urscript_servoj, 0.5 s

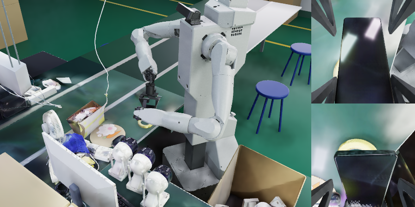R joints -63 -51 99 128 80 54 43, 350 -52 113, 13 21 -97, -84 54 0, 86. L joints 28 41 -54 -101 9 5 77, 394 19 102, -42 -66 -61, -84 54 0, 70. Camera 888 1561 1298, -28 -78 -56, -94 34 0
servoj([-1.1020, -0.8910, 1.7365, 2.2284, 1.3993, 0.9366, 0.7506]) # right
rq_move(11) # right
servoj([0.4951, 0.7221, -0.9479, -1.7550, 0.1612, 0.0815, 1.3398]) # left
rq_move(57) # left

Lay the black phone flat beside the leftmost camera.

servoj([-1.1038, -0.8889, 1.7354, 2.2284, 1.3969, 0.9366, 0.7506]) # right
rq_move(0) # right
servoj([0.4938, 0.7251, -0.9495, -1.7471, 0.1750, 0.0708, 1.3403]) # left
rq_move(173) # left
